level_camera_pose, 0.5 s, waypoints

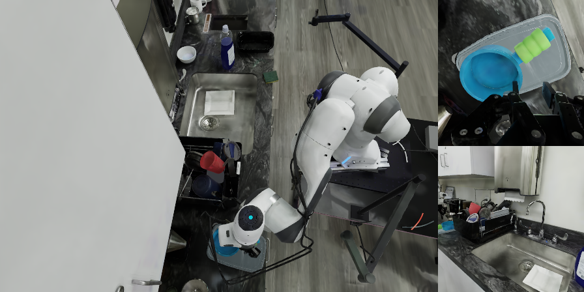R -20 1069 114, -10 99 -11, 76 1 -66, 40. Camera 1324, -9 88 46, 100 10 0
R495767279490599489576501434040

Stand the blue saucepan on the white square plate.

R491769277489599487574500433040
